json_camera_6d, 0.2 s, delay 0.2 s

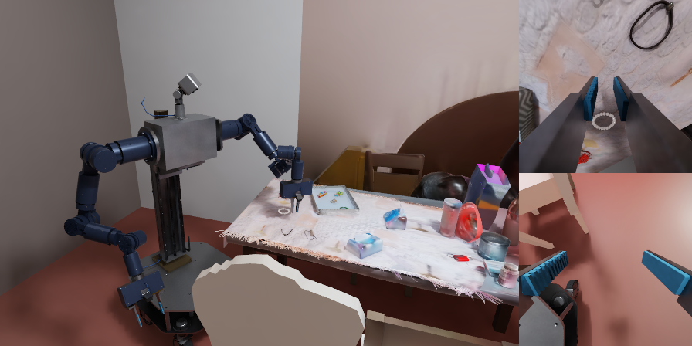R -424 566 1333, 32 95 0, -70 23 -68, 92. L 180 189 1731, -2 93 36, -94 11 -32, 19. Base. Head 46 52. Camera 847, 0 -94 -34
{"right": {"position": [-0.424, 0.566, 1.333], "rotation": [0.640, -0.217, -0.737, -0.699, 0.235, -0.675], "gripper": 0.092}, "left": {"position": [0.180, 0.189, 1.731], "rotation": [0.342, 0.344, -0.875, -0.940, 0.110, -0.324], "gripper": 0.019}, "base": [0.000, 0.000, 0.000], "head": [0.801, 0.899]}

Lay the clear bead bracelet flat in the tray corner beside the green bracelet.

{"right": {"position": [-0.424, 0.566, 1.333], "rotation": [0.640, -0.217, -0.737, -0.699, 0.235, -0.675], "gripper": 0.092}, "left": {"position": [0.133, 0.165, 1.813], "rotation": [0.350, 0.364, -0.863, -0.936, 0.101, -0.337], "gripper": 0.019}, "base": [0.000, 0.000, 0.000], "head": [0.799, 0.899]}
